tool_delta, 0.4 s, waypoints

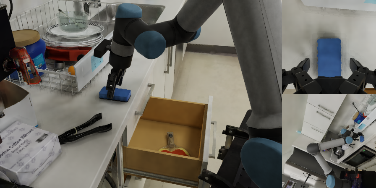R -93 526 856, -21 98 6, 25 0 97, 84. Camera 556, 0 54 84, 100 0 0

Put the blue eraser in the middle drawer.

R498499504500500499482
